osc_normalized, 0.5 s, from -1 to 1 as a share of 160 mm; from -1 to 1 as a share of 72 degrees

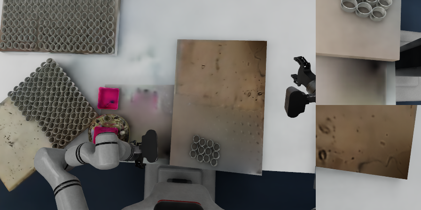R 507 -426 164, 61 0 -79, 78 15 60, 64. L 156 148 151, -22 -12 -97, -97 -1 23, 65. Camera 317 4 994, 5 11 -99, 2 -99 -11

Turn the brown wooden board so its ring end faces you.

done
